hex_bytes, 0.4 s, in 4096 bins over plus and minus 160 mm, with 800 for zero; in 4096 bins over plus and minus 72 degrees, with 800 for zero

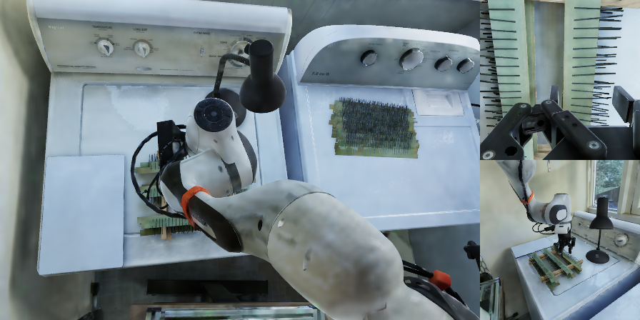R 59 830 214, 0 100 1, -11 -1 99, 61. Camera 875, 20 95 26, 98 -21 0

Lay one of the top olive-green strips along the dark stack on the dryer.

7FE7F88048017FA807C0A
